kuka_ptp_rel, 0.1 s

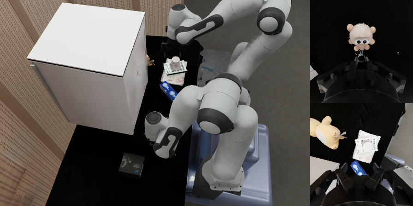R joints -5 -21 -9 -154 2 134 12, 382 -329 200, 2 8 -100, -95 -32 -4, 85. L joints -12 8 2 -162 -3 170 57, 358 188 20, 0 -1 -100, -95 32 -1, 26. Camera 219 681 1317, 14 -50 -85, -97 -26 0

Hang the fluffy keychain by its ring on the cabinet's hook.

R: PTP_REL {A1 0.06, A2 -0.01, A3 -0.06, A4 -0.01, A5 -0.03, A6 0.01, A7 0.00}
R: GRIP(85.0)
L: PTP_REL {A1 0.03, A2 0.09, A3 -0.01, A4 0.12, A5 -0.03, A6 -0.03, A7 0.03}
L: GRIP(21.6)
